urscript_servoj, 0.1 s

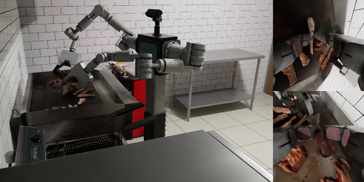R joints 43 63 69 78 -116 -57 44, 642 -413 446, 58 54 -61, 78 -59 22, 0. L joints -7 105 13 -54 -102 31 -95, 651 -289 408, 31 -71 -63, 25 -58 78, 71. Torso joints 338. Base. Camera 1289 1550 1069, -54 -77 -34, -82 58 0
servoj([0.7504, 1.1047, 1.2025, 1.3625, -2.0166, -0.9961, 0.7659]) # right
rq_move(255) # right
servoj([-0.1236, 1.8386, 0.2299, -0.9488, -1.7827, 0.5341, -1.6540]) # left
rq_move(78) # left
set_torso([0.338])
set_base([0.000, 0.000, 0.0000])

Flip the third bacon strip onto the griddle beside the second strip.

servoj([0.7528, 1.1078, 1.2054, 1.3712, -2.0145, -0.9940, 0.7657]) # right
servoj([-0.1271, 1.8308, 0.2335, -0.9621, -1.7771, 0.5315, -1.6639]) # left
set_base([0.000, 0.000, -0.0007])
